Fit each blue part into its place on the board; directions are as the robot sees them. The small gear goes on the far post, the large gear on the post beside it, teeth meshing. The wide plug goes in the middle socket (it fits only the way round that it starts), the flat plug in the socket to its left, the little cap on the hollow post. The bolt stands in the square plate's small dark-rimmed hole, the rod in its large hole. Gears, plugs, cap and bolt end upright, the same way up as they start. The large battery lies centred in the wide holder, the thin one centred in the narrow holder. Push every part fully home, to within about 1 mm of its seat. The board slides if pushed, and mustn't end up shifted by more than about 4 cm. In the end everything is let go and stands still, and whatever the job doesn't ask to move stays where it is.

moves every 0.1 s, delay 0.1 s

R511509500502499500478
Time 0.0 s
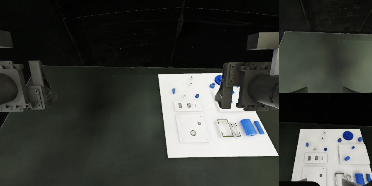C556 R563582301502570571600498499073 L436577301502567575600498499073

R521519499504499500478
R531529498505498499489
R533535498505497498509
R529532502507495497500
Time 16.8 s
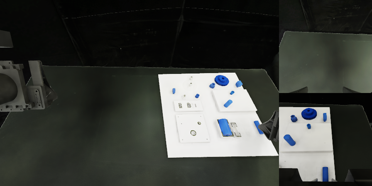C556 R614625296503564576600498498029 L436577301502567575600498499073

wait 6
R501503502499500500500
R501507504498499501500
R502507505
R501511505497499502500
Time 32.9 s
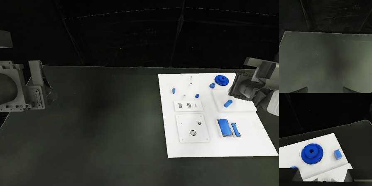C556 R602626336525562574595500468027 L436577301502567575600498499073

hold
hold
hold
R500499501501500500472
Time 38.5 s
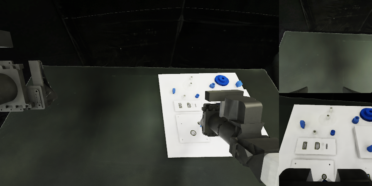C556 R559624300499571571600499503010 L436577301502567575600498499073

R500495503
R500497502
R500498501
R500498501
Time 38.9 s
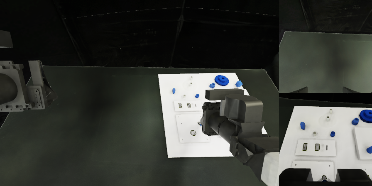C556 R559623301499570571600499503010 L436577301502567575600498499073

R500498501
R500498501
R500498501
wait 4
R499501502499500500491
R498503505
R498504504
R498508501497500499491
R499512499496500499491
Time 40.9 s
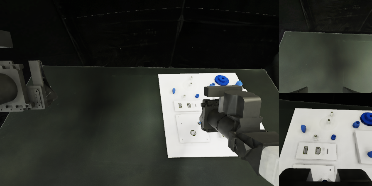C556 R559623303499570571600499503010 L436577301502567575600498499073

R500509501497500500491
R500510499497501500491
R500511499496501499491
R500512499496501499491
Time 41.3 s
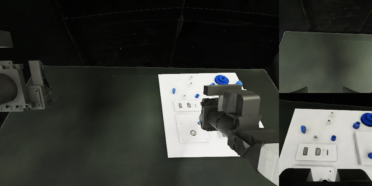C556 R559623304499570571600499503010 L436577301502567575600498499073

R500512498496500500491
R499512495496500500491
R499512494496500500491
R500512494496501499491
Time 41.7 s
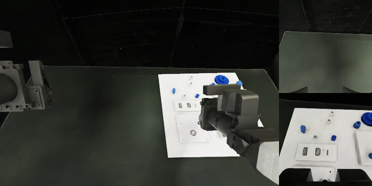C556 R559623304498571571600499504010 L436577301502567575600498499073

R500512494496501499491
R500512494496500500491
R500512494496500500491
R500512494496500500491
R501511494496501499491
R500510495497501500491
R500507495
R500506496
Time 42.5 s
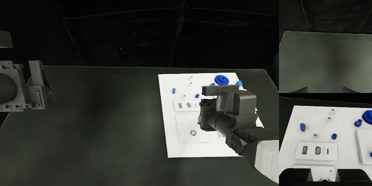C556 R558625304498572570600499504010 L436577301502567575600498499073

R500506496
R500506496
R500506496
R500506495
R500506495
R500505495
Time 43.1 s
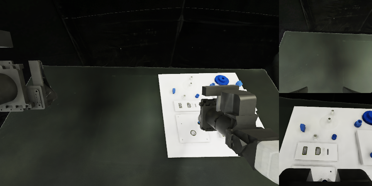C556 R558625304498571570600499504010 L436577301502567575600498499073

R500505495
R500505495
R500499497499500500491
R500493499501500500491
R500493499
R500493499
R500493499
R500493499
R500493499
R500493499
R500494496
R501494494
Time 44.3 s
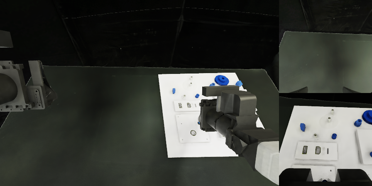C556 R559625303499572569600499503010 L436577301502567575600498499073

R501495497
R500496501
R500498505
R500499506501500500491
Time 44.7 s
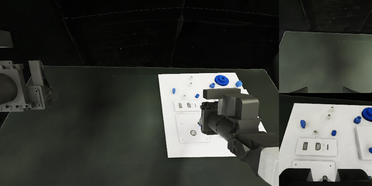C556 R559625301499572569600499503010 L436577301502567575600498499073

R500501506
R500502506
R500502507
R500502507500500500491
R500502508
R500503509
R500503510
R500503510
R500503509
R500503509
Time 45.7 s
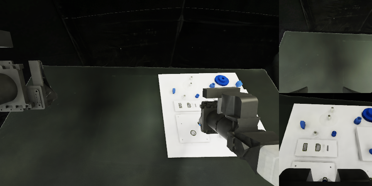C556 R559625302499572569600498503010 L436577301502567575600498499073

R500504507
R500505506499500500491
R500506505
R500506503
R500506503
R500506503
R500506503
R500506503
R500506503
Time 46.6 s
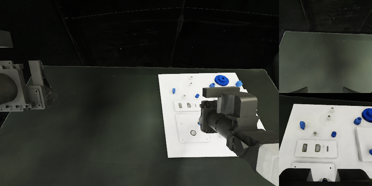C556 R559625303499572569600498503010 L436577301502567575600498499073

R500506502
R500506500
R500505498
R500503497
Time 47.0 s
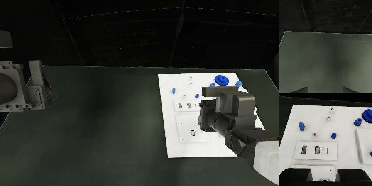C556 R559626304499572570600498503010 L436577301502567575600498499073

R500501497
R500501497
R501501497
R500501497
R501501497
R501500497
R501500497
R501501497
R501500498
R501500498
R500502496500500500491
R500504495502500501491
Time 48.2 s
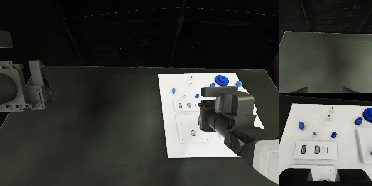C556 R559626304499572569600498503010 L436577301502567575600498499073

R500505493504500501491
R500506492505500502491
R499507492505499502491
R499507493505499502491
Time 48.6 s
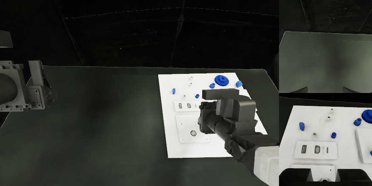C556 R559627303499569572600498503010 L436577301502567575600498499073

R499503497507499502491
R498500500509499502491
R498500501507499501491
R498500501504499501491
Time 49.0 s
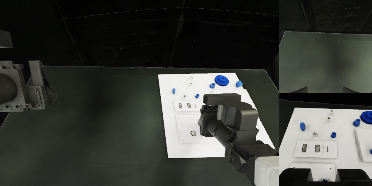C556 R559627302499564577600499503010 L436577301502567575600498499073

R498501501503499501491
hold
R498501501
hold
hold
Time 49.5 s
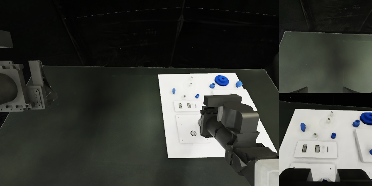C556 R559627302499564577600499503010 L436577301502567575600498499073

R498501501
R498501501
hold
hold
hold
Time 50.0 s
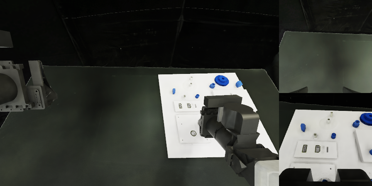C556 R559627302499563578600499503010 L436577301502567575600498499073

hold
hold
R499501501500500501515
R499501501500500501515
R498501501500500501514
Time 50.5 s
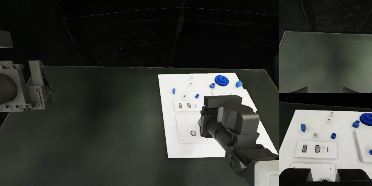C556 R559629300498565576600499504026 L436577301502567575600498499073

R500493507504500501500
R500494507503500501500
R500494507503501500500
R500494507503501500500
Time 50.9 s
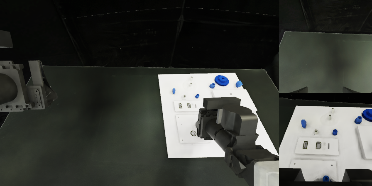C556 R558629300497565576600500504024 L436577301502567575600498499073

R501494507503501500500
R501484509507501500500
R500474510510500501500
R500462512514500501500
R500450514518501501500
R514453518517505500500
R528461520513509500500
R530471519509510500500
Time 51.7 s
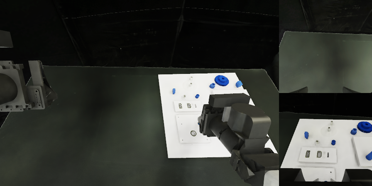C556 R560620303498557582600500502024 L436577301502567575600498499073

R533474523508510500508
R534480526506510500508
R539485526504511500505
R538484525504510499500
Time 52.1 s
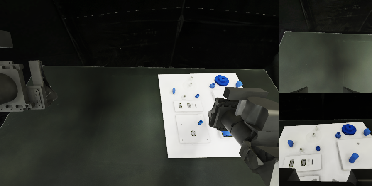C556 R572619308509556582599501488032 L436577301502567575600498499073

R533481524505508499500
R529480522506507499500
R524483519505506499500
R518484515505504499500
